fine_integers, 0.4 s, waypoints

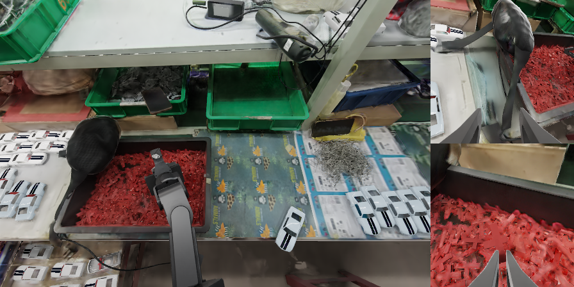R 724 -74 97, 72 46 -52, 46 -88 -14, 7. L 535 315 198, 80 -42 -44, -31 -90 30, 36. Camera 484 -276 634, 52 3 -85, 0 -100 -4
72407,-7361,9727,-24153,-4901,-13006,690,53480,31519,19831,23479,-1654,13541,3597

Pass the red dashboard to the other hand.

67657,-8632,17421,-19547,-4237,-13098,0,53506,19415,24187,18737,-3163,12170,3658
